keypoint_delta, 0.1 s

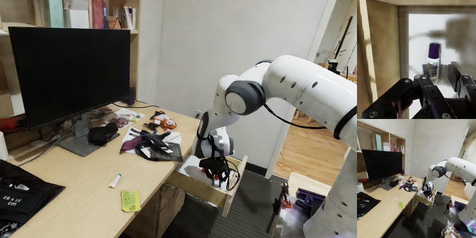R 295 772 901, 17 98 -9, -88 19 44, 32. Camera 597, 5 42 91, 99 -12 0

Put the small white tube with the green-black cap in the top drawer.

R502425494500500501508499497
